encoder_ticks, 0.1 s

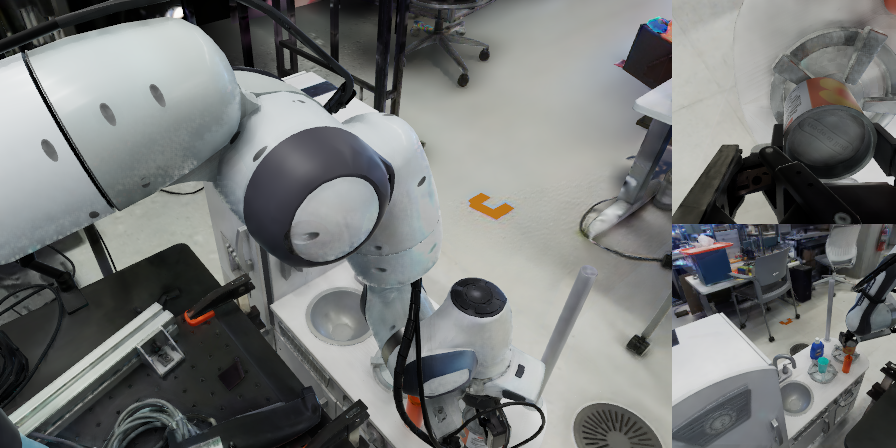R joints -5 79 -6 -87 14 177 1, 615 -140 77, 17 -9 -98, 35 94 -3, 65. Camera 161 -345 913, 44 61 -66, 81 -58 0
1995,2952,1980,1060,2208,4066,2060,65

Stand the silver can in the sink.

2026,2813,1984,909,2205,4075,2049,25
